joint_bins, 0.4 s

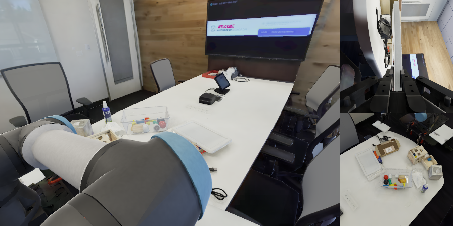R joints -267 -11 62 -47 -38 89, 358 -486 60, 75 66 4, -1 -4 100, 9. Camera 67 -512 636, 69 56 -45, 62 -78 -3

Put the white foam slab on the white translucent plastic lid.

166 105 140 97 144 163 1
